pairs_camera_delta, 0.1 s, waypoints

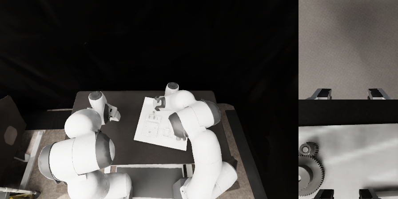R 151 62 1316, -1 54 84, 97 21 -13, 27. L -287 129 1124, -1 53 85, 98 18 -10, 39. Camera 1200, 1 -54 -84

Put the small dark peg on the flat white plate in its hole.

R: position x=+58 y=+38 z=-27 rotation rx=-0.4 ry=-1.1 rz=-1.2 grip=+1 | L: position x=+0 y=+0 z=+1 grip=+1
